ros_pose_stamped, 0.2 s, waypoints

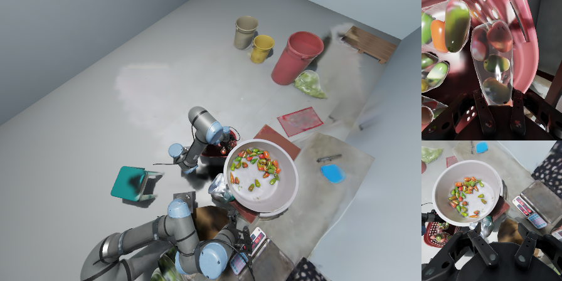R 371 -268 904, 45 -1 -89, 0 -100 0, 88. L 428 246 373, 4 -38 -93, 55 -76 33, 60. Camera 256 -32 1633, 2 30 -95, 100 -9 0
right_pose: {position: {x: 0.3708, y: -0.2685, z: 0.9043}, orientation: {x: 0.973, y: -0.002, z: 0.229, w: 0.003}}
right_gripper: {position: 0.0876}
left_pose: {position: {x: 0.4281, y: 0.2459, z: 0.3733}, orientation: {x: 0.939, y: 0.286, z: -0.038, w: 0.190}}
left_gripper: {position: 0.0600}

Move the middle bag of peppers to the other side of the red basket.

left_pose: {position: {x: 0.4294, y: 0.2461, z: 0.3516}, orientation: {x: 0.941, y: 0.284, z: -0.032, w: 0.180}}
left_gripper: {position: 0.0209}
